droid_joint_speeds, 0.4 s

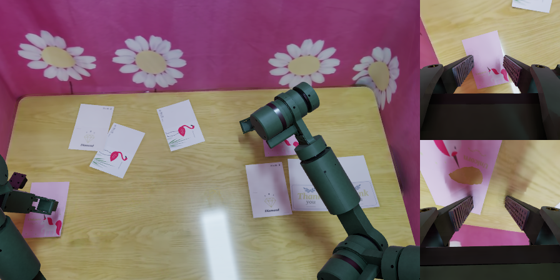R joints -67 122 -117 83 -24 -96 14, 562 -144 15, 38 9 -92, -25 97 -1, 61. L joints -106 -112 95 -133 23 133 29, 381 401 52, 24 -8 -97, -33 -94 0, 59. Camera 54 36 929, 46 -4 -89, -10 -100 0

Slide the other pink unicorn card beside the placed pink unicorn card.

[0.05, 0.02, -0.26, -0.24, -0.03, 0.01, 0.65, 0.29, 0.00, 0.00, 0.00, 0.00, 0.00, 0.00, 0.00, 0.30]
